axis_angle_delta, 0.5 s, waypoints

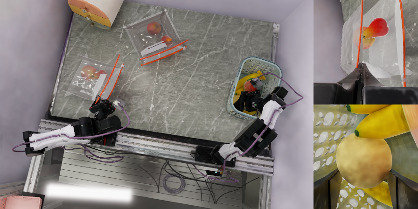R 280 -385 53, 34 52 -78, 35 -85 -41, 67. L 172 289 181, 93 13 -36, -18 -67 -72, 2. Camera -52 -11 1371, 19 3 -98, 17 -99 0

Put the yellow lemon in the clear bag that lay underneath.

right position: 0.3 -0.3 0.0; rotation: -0.82 -0.56 -0.10 1.1; gripper: 6.0
left position: 0.0 0.0 0.0; rotation: -0.97 -0.23 0.12 0.2; gripper: 0.1
